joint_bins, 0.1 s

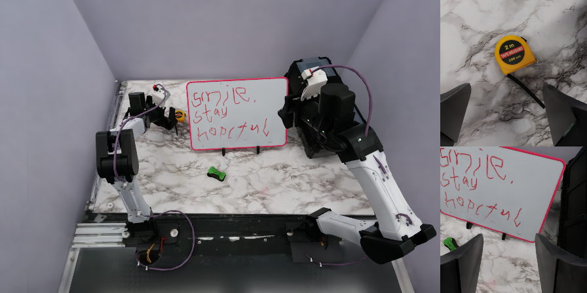R joints 25 64 84 -43 4 1, 300 -179 366, 86 32 -40, 35 -94 0, 60. L joints 6 111 70 3 33 20, 494 274 74, 69 -48 -54, -54 -84 4, 90. Camera -163 42 954, 49 0 -87, -1 -100 0

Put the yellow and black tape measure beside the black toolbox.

127 128 128 127 127 128 167 128 130 131 127 128 129 250
